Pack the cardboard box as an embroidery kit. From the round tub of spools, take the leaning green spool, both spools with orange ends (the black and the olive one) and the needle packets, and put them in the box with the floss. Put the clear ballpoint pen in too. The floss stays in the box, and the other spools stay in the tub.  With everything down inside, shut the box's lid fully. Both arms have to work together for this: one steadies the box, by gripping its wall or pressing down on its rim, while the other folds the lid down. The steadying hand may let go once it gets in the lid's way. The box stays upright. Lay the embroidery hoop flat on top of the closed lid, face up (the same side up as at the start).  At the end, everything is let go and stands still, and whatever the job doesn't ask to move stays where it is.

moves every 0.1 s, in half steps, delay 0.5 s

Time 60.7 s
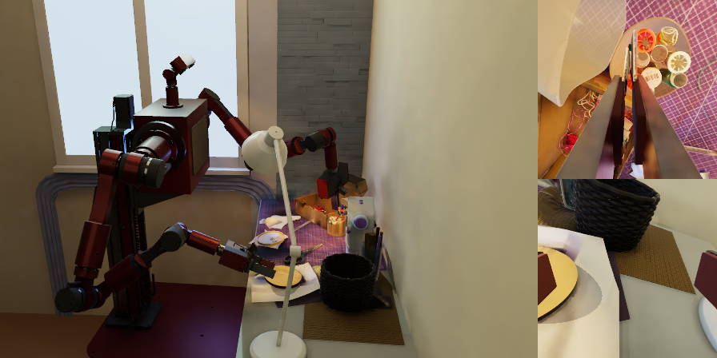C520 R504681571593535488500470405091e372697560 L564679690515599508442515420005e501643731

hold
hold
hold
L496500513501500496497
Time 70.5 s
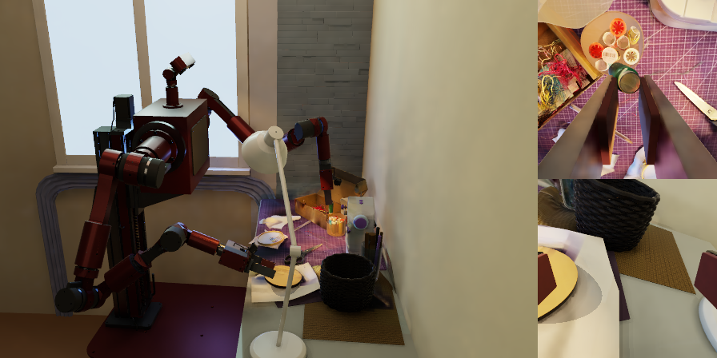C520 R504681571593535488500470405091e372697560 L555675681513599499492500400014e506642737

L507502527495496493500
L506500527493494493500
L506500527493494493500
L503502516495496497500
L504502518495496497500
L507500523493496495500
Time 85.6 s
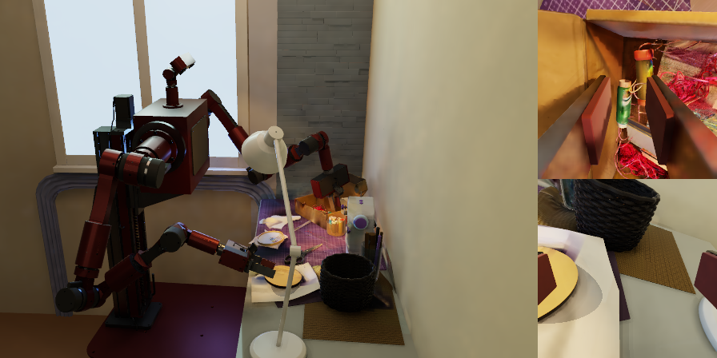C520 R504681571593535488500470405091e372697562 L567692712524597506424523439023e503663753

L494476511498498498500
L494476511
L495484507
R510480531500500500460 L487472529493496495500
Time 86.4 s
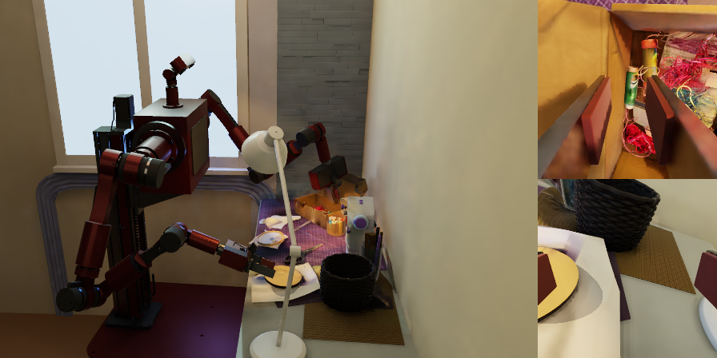C520 R504681572593535488500470405091e375700565 L566684715526597504425523438023e503664755

R526450566 L479444559488496490500
R526452568 L479446559488496490500
R526452570 L477446560488494490500
R514470540 L486470533493496495500
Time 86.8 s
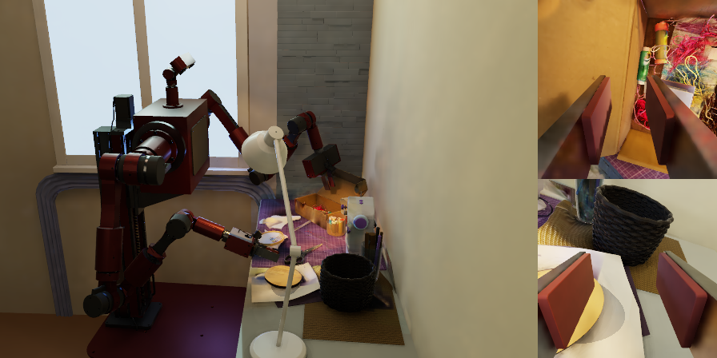C520 R509673585592536488500469405036e392706577 L561673727533594496429522433023e503666760

R504490509 L497492507
hold
hold
hold
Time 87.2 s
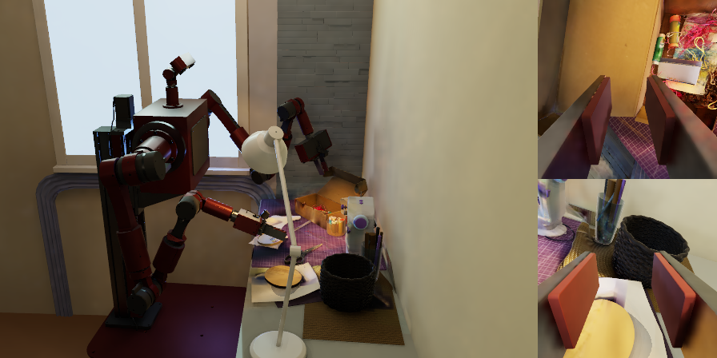C520 R514663599593536488499470405034e411709593 L556661740540591489434520428023e504667764

R506502501502500502500e505500505
R523506504510504500500e509498516
R545514509520508500500e510496531
R563522518527512501500e517492545
R577528527533514500500e520490557
R588536542536514499500e522486567
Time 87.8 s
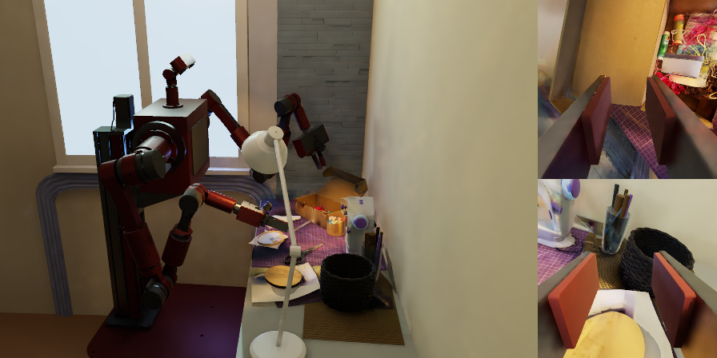C520 R515662601593535489499470404034e418708600 L555660742541591489435520427023e505666765

R596544560539514500500e525480575
R598544580539514500500e526474580
R595544599536512499500e525470583
R588542621535508499500e520466582
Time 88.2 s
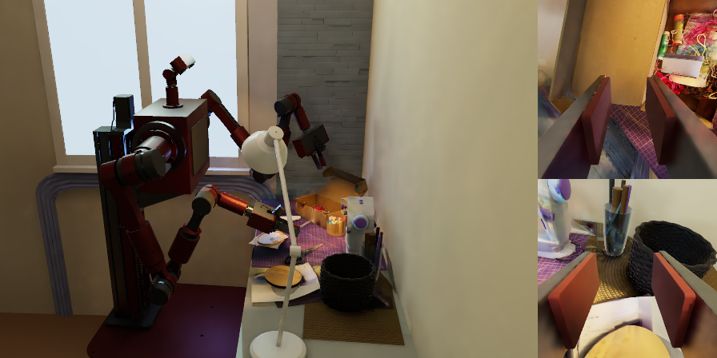C520 R528667604592538488491490401034e421706608 L555660742541591489435520427023e505666765

R577536640530504498500e518462580
R565526650528500496500e513460577
R550518655525496495500e510460571
R537510654522494496500e506462562
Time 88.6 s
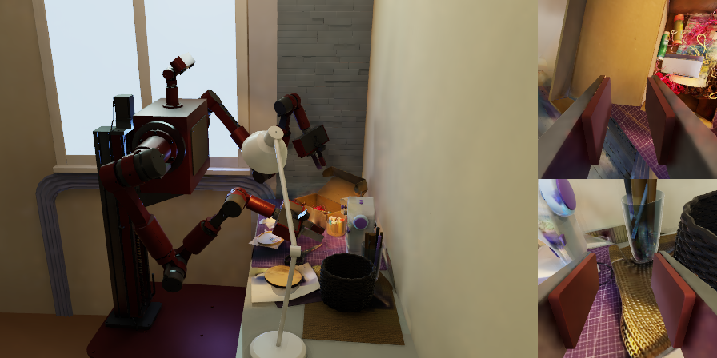C520 R549677620591541489480520404034e425701624 L555660742541591489435520427023e505666765

R524504642518492496500e507464554
R514498622513492495500e502470542
R506496591509494496500e500478531
R500496553505496497500e499488516
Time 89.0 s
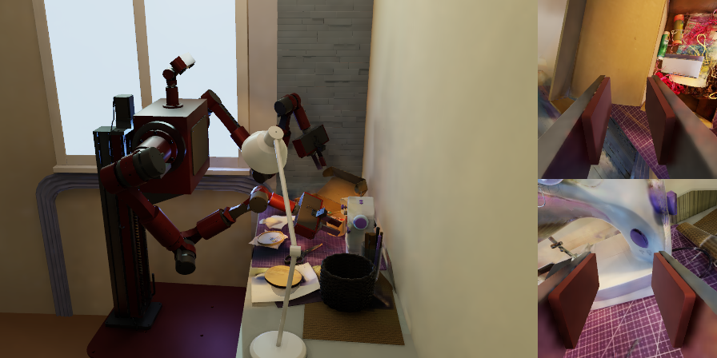C520 R564684651591540497479541411034e429693640 L555660742541591489435520427023e505666765

R500498520e499496506
hold
hold
hold
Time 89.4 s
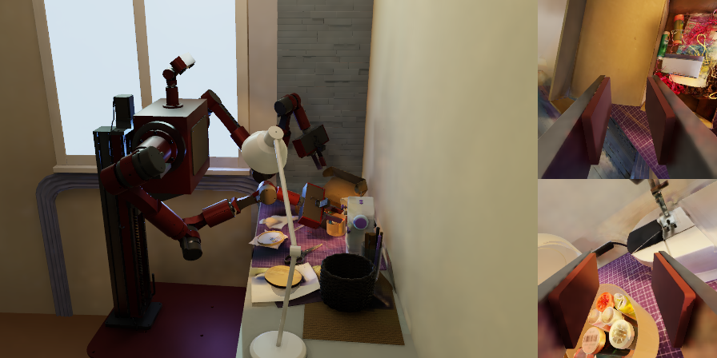C520 R567685678592538506484551415034e430687649 L555660742541591489435520427023e505666765

hold
R505510507492500502490
R511518512486498503490
R513518514484498503494
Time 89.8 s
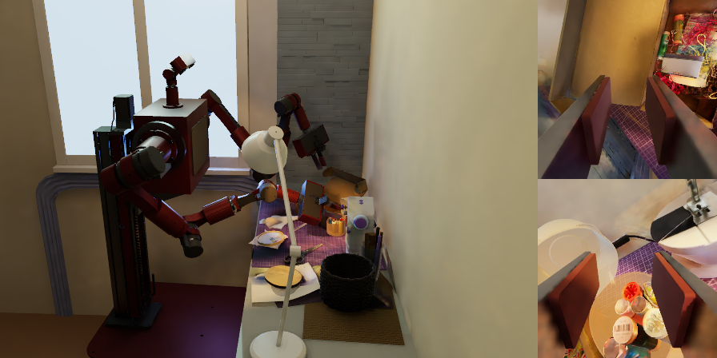C520 R567684680593537507486552416034e430686651 L555660742541591489435520427023e505666765

R508510509490500502495
R502508502496500501500
R502512498494500499500
R495508497494500501500
R486502501
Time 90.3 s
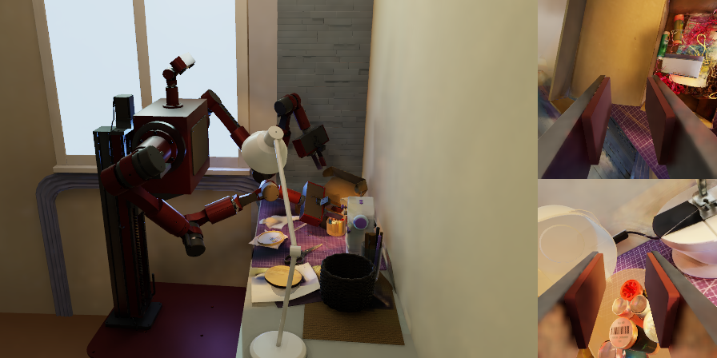C520 R569687682592539504486544411023e431685651 L555660742541591489435520427023e505666765

R484500501498500500500
R485502499496500501500
R487502498
R487500498496500501500
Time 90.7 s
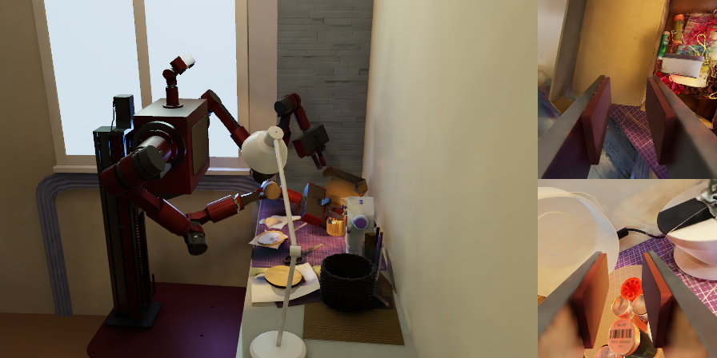C520 R569688682592539503486541410021e432685651 L555660742541591489435520427023e505666765

R493492497
R498484500496500499500
R498484500494500499500
R496488501
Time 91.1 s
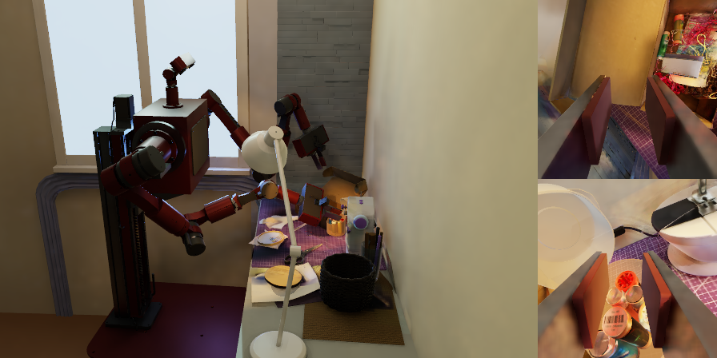C520 R566688682592539502485539409021e430685652 L555660742541591489435520427023e505666765

R502494502
R509500502498500500500
R511500502
R511500502498500500500
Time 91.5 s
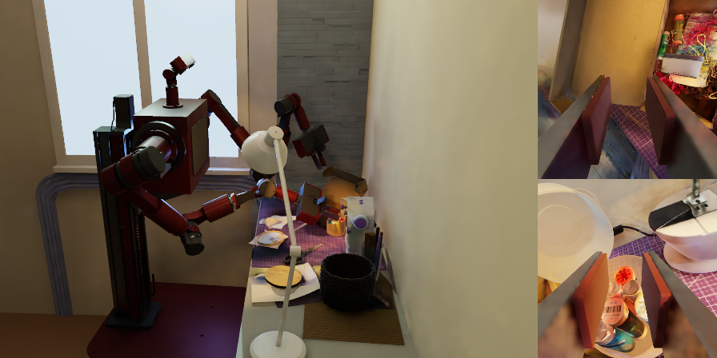C520 R565687682592540501485535408021e429685652 L555660742541591489435520427023e505666765

R509502502
R507502503
R506500501498500500500
R506500501
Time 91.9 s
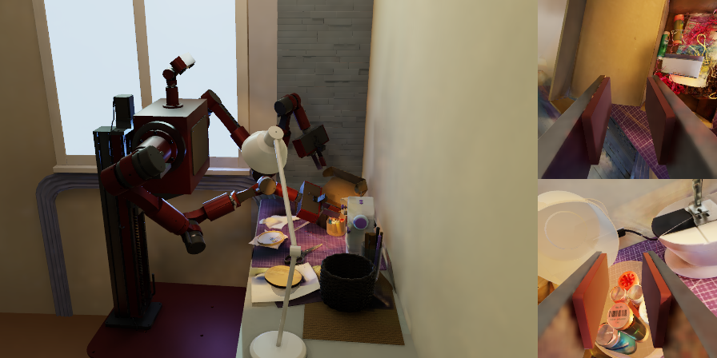C520 R566685682592540500486534407021e430684653 L555660742541591489435520427023e505666765

R506500501
R506502501
R506502501
R506500501498500500500
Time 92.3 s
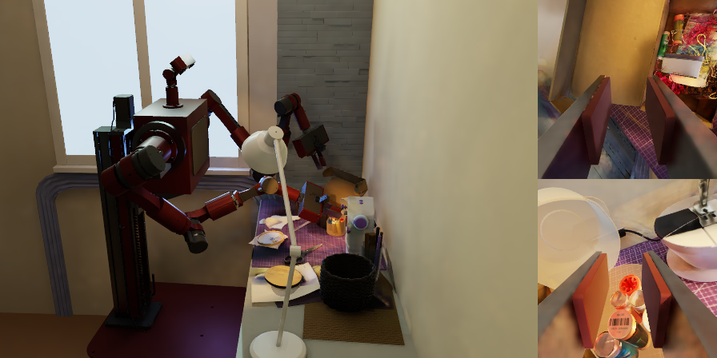C520 R568686682592540500485533407021e432684653 L555660742541591489435520427023e505666765

R504500501
R502502502494500501500
R500504502490500502500
R499504504490500502500
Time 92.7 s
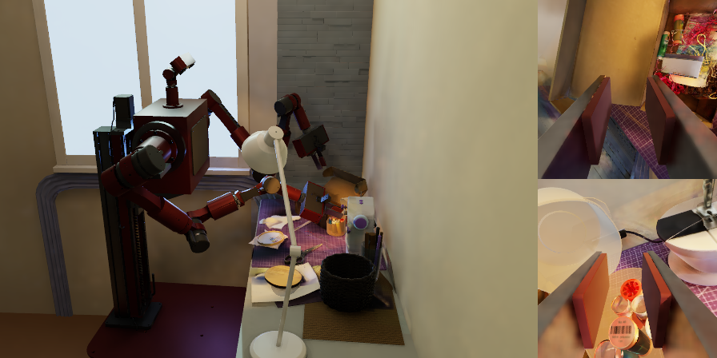C520 R569686683592540499485532407021e434683653 L555660742541591489435520427023e505666765

R499504504490500502500
R501504504492500502500
hold
hold
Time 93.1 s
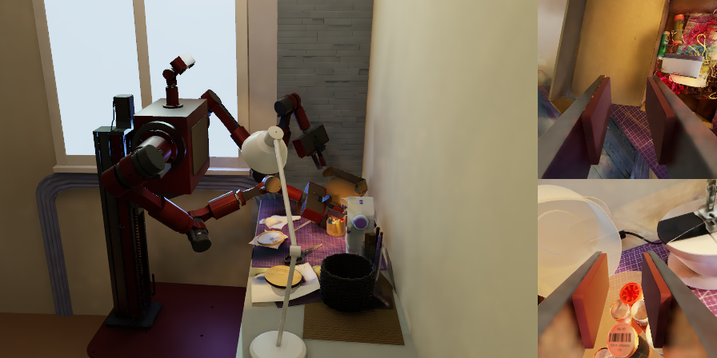C520 R570687683591541497485528405021e435682653 L555660742541591489435520427023e505666765

hold
hold
R500502500496500501500
R500506500492500502500
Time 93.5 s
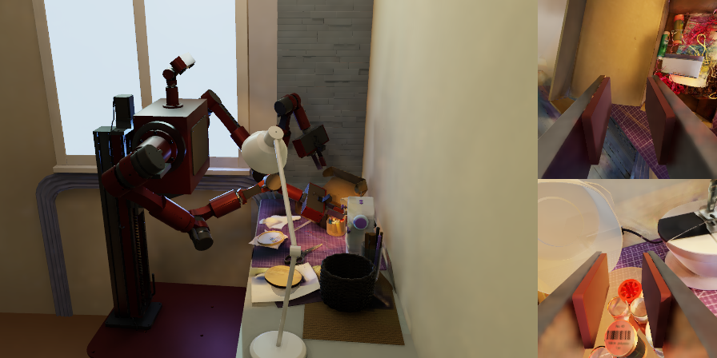C520 R570687683591542495485523404021e436682653 L555660742541591489435520427023e505666765

R502506500492500502500
R502506500492500502500
hold
R500504500496500501500
R500504500494500501500
R500504500492500502500
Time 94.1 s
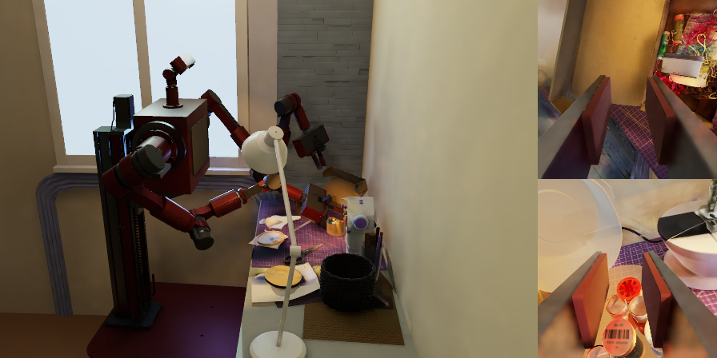C520 R570688683590542494484519403021e436681654 L555660742541591489435520427023e505666765

R502506502492500500500
R502504502494500499500
R500504500492500502500
R500506500488500502500
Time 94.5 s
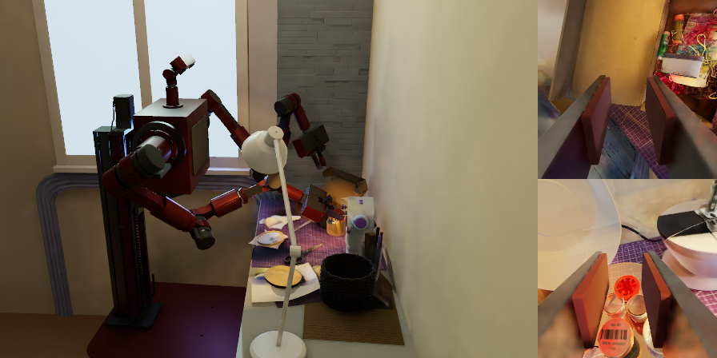C520 R570689683590543492484515402021e437681654 L555660742541591489435520427023e505666765

R500506500486500503500
R500504498488500502500
R500502500494500501500
hold
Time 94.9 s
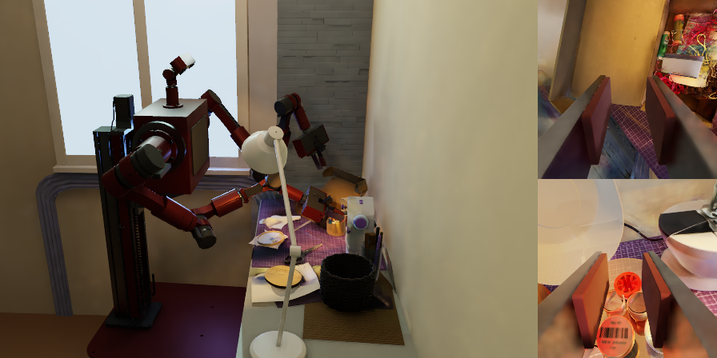C520 R570690683590542490484510402021e438680654 L555660742541591489435520427023e505666765

hold
hold
hold
R500500500498500500495
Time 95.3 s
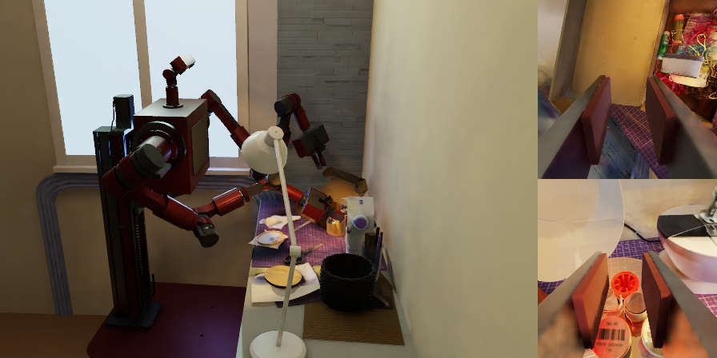C520 R571691683590543487484503401021e439680654 L555660742541591489435520427023e505666765

R500500500498500500495
R500500498500500500493
R500500500500500500493
R500500500500500500494
R500500500500500500495
R500500500500500500495
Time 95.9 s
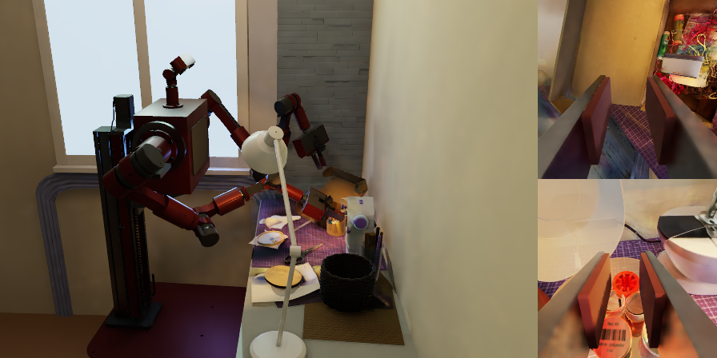C520 R571690683589543486484502401017e439679654 L555660742541591489435520427023e505666765

R500486500502500500507
R500472498
R498452500
R496438501
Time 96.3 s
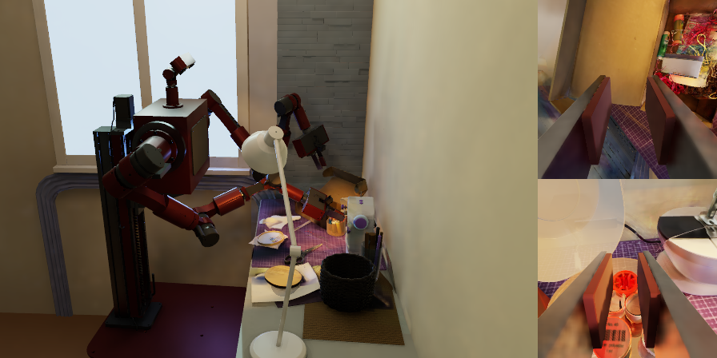C520 R571690683589543486484502401015e439679654 L555660742541591489435520427023e505666765

R494426501
R494420499
R498452500
R500488502
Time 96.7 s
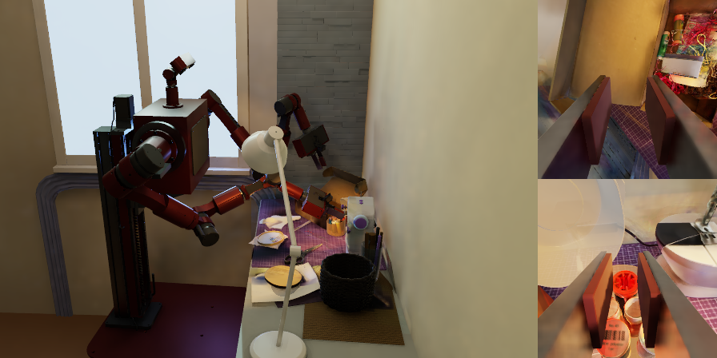C520 R570685683589543487484502401015e440678655 L555660742541591489435520427023e505666765

hold
hold
hold
hold
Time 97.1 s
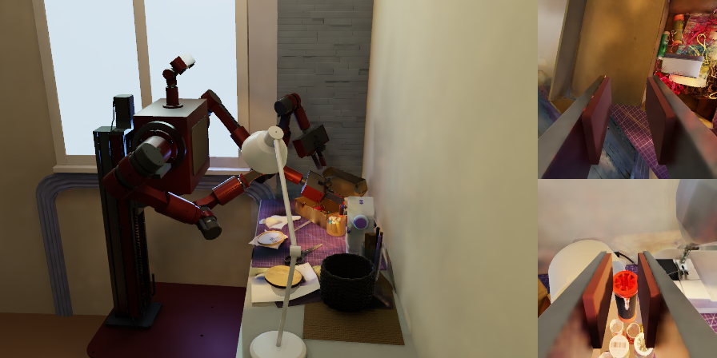C520 R569669684590542487484503401015e441674659 L555660742541591489435520427023e505666765

R496498511506492501500
R490496522511484504500
R489496527511482504500
R493498518506488501500
R493500516507490503500
R488500523509484504500
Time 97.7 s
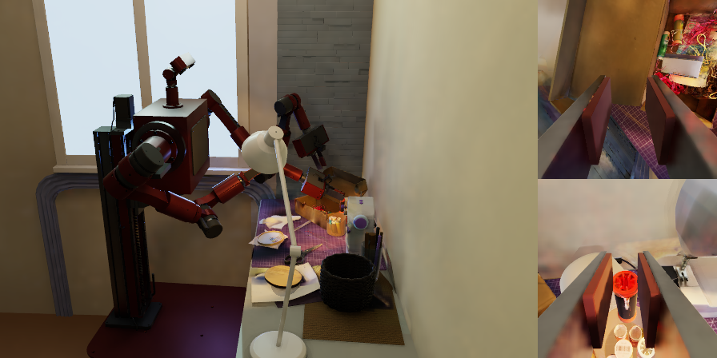C520 R569670685590543490487504401015e441674659 L555660742541591489435520427023e505666765

R489500525509482504500
R493500516507490505500
R493500518509488504500
R491502524511482504500
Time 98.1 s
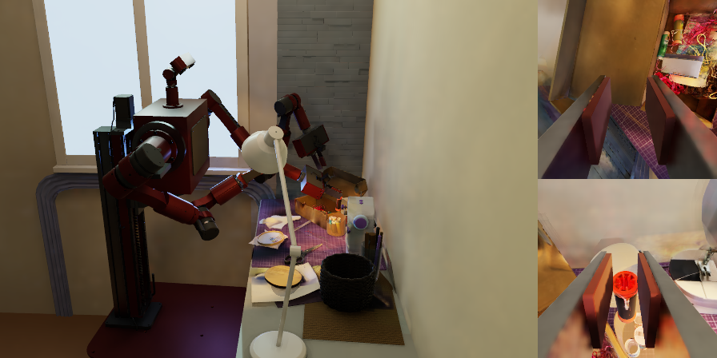C520 R567669690589545503498510401015e439675659 L555660742541591489435520427023e505666765

R491502524511482504500
R493504526511478504500
R493506528513476505500
R495506515511484504500
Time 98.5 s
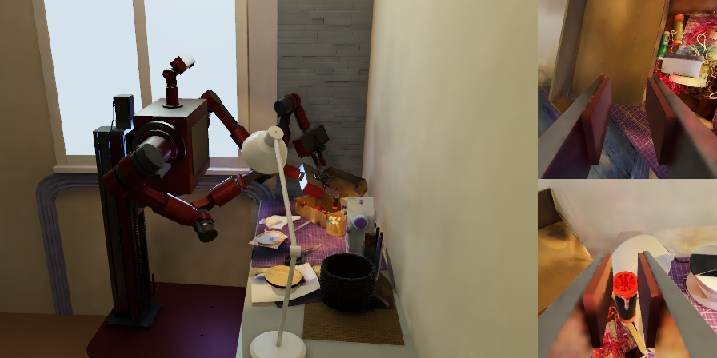C520 R565669695586547518511518402015e439676657 L555660742541591489435520427023e505666765

R496512513509492504500
R499520515509494504500
R499522516509494504500
R499522516509494504500
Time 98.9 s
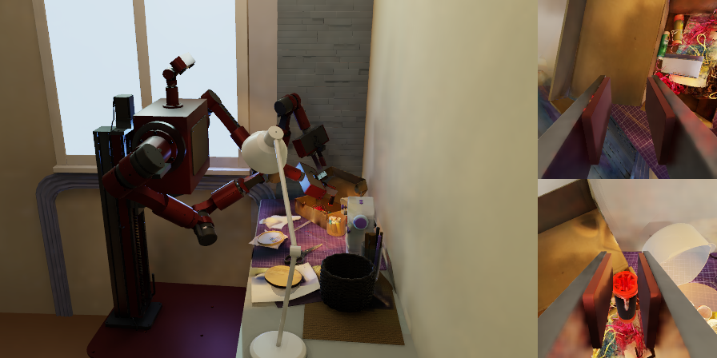C520 R563671700580549534524526406015e440678655 L555660742541591489435520427023e505666765

R499524516509494506500
R500520512507496505500
R500520510507496503500
R502524510509496504500
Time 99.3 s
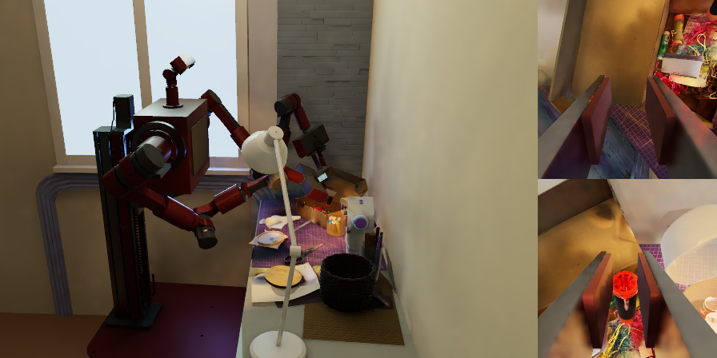C520 R562674703577548542528533410015e441679653 L555660742541591489435520427023e505666765

R504526507509496504500
R504526507509496504500
R504526509507496505500
R504526509507494505500
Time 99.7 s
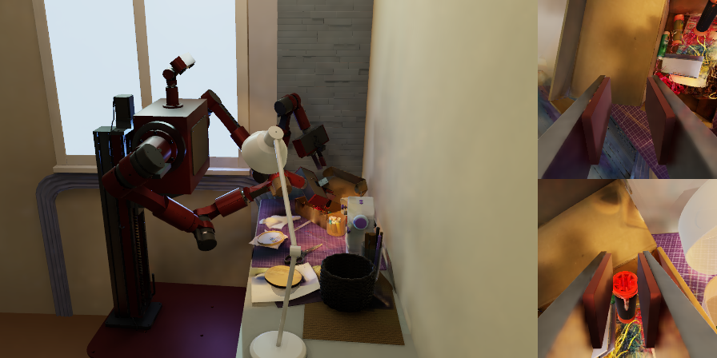C520 R562678707574548548531539413015e441680651 L555660742541591489435520427023e505666765

R503518505507496503500
R500508502502498502514
R500502500500500500509
hold
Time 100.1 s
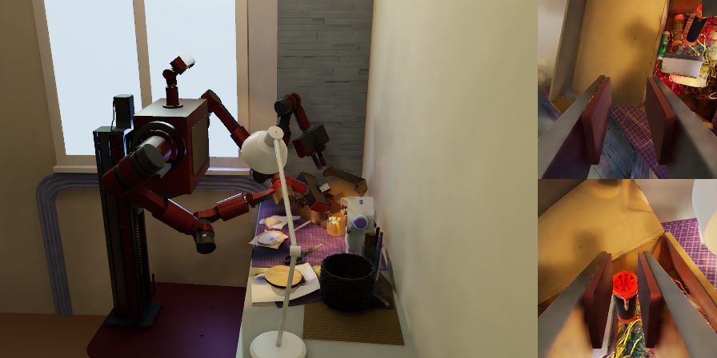C520 R563684709570547553532546417015e442682649 L555660742541591489435520427023e505666765

hold
hold
R483464487497494505500
R466428474491488508500
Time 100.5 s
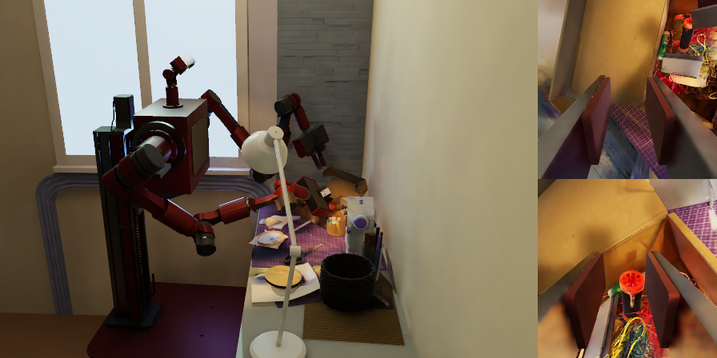C520 R563687710568547556533549419026e442683648 L555660742541591489435520427023e505666765

R453428467487484509500
R443440462484480513500
R469468476489488508500
R497490495
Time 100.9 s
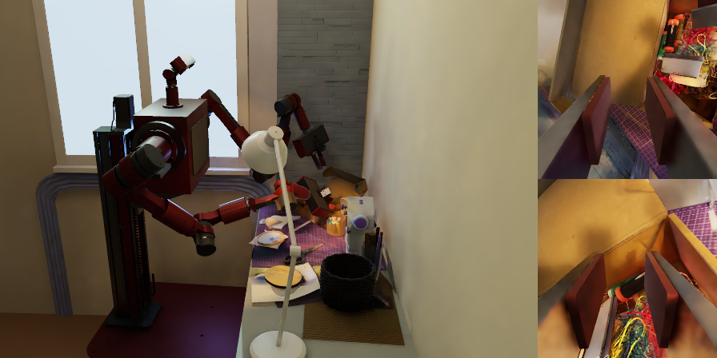C520 R561685708566549557533549419025e444682648 L555660742541591489435520427023e505666765

hold
hold
hold
R491516506490494502500e504496501
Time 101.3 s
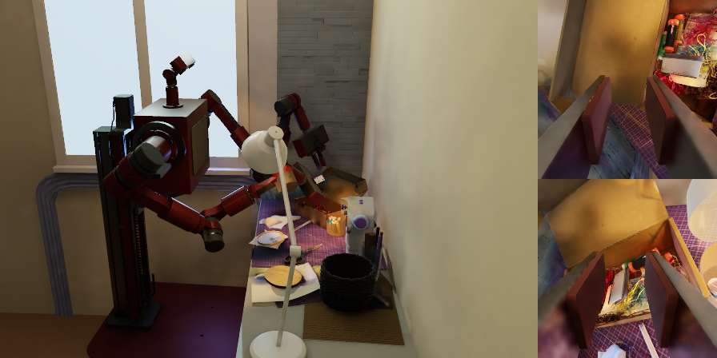C520 R553671702557557559540544419025e450679647 L555660742541591489435520427023e505666765

R471554516467476507500e517484505
R446588517442456514500e534470507
R426602498424444519500e542460508
R423586473425444521500e543458510
R434560456437456523500e536462509
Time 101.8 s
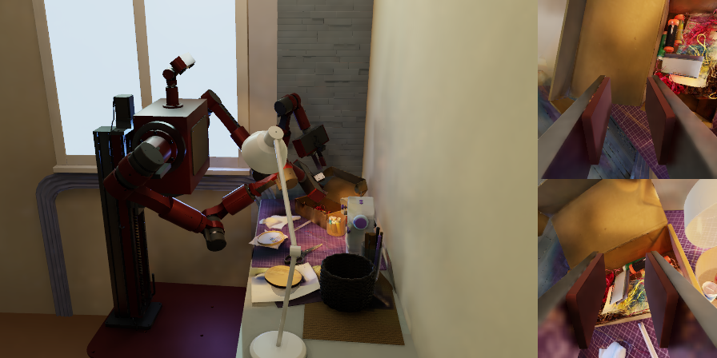C520 R551676702552563557543538418025e453676648 L555660742541591489435520427023e505666765

R458530466460474516500e522474506
R485508487485490505500e509490502
hold
hold
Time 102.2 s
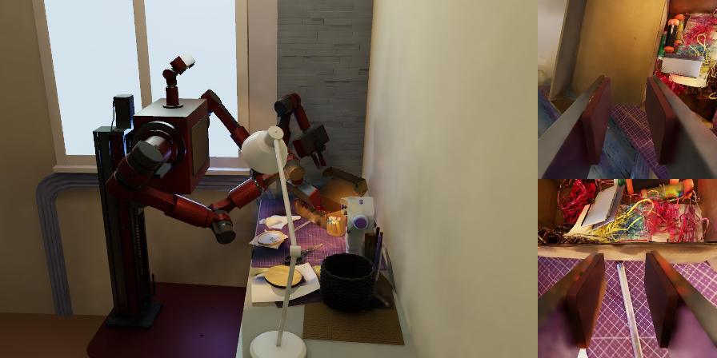C520 R537694701526590534569508428025e458672648 L555660742541591489435520427023e505666765

hold
hold
R495508493500500500495
R489516488500500500495
